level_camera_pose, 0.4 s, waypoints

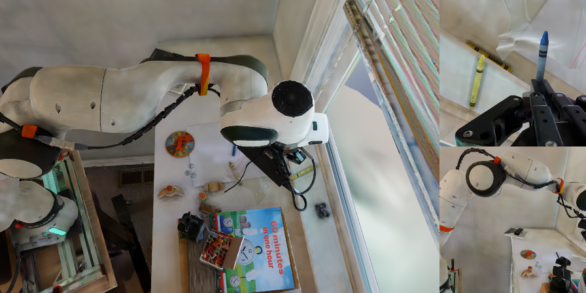R 182 734 357, 16 97 17, -68 -1 73, 7. Camera 850, 1 89 46, 100 -1 0
R546684339516597517432499573007

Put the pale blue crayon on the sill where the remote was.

R559684338518598510452500588000
